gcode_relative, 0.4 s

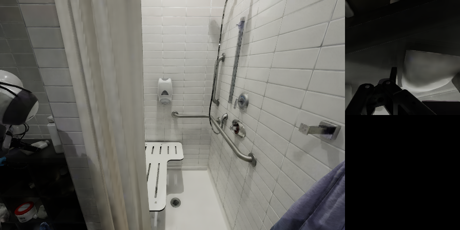R 579 574 471, 69 8 -72, 8 98 18, 78. Camera 14 -365 948, 93 16 -34, 17 -99 1

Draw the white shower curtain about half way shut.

G91 G1 X-11.7 Y-8.2 Z30.8 A-0.3 B-0.6 C0.2 S87.5
